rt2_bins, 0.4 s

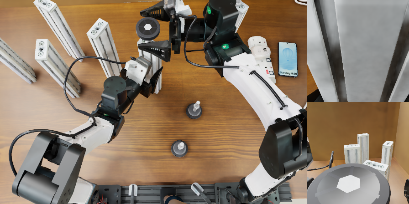R 395 57 362, 5 100 -2, 100 -5 -4, 93. L 390 40 178, 79 -58 -20, -59 -81 0, 60. Camera 28 32 911, 31 1 -95, -2 -100 -2

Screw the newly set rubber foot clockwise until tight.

0 133 129 129 129 129 152 2 128 128 128 128 128 128 137
